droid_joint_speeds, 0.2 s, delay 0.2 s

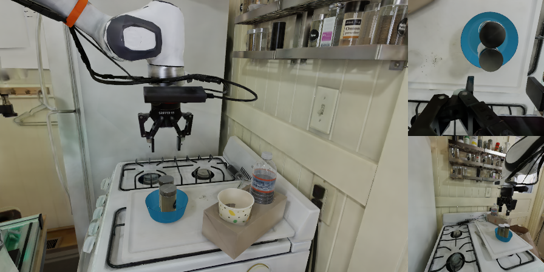R joints 4 -17 -3 -139 0 121 -80, 440 11 260, -1 0 -100, -98 17 1, 65. Camera 254 -556 501, 44 84 -32, 89 -46 5

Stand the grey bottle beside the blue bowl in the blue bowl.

done
